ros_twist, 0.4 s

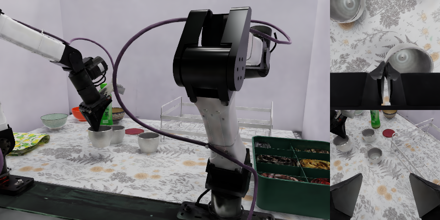R 279 -214 257, 57 81 -17, 82 -58 0, 86. L 274 146 98, 37 -27 -89, -60 -80 0, 3. Camera -545 -325 374, 94 27 -23, 27 -96 0

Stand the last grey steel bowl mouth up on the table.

right_twist: {linear: {x: -0.001, y: 0.000, z: -0.003}, angular: {x: 0.00, y: 0.00, z: 0.00}}
right_gripper: {position: 0.086}
left_twist: {linear: {x: -0.003, y: 0.002, z: -0.001}, angular: {x: 0.02, y: 0.00, z: 0.00}}
left_gripper: {position: 0.000}
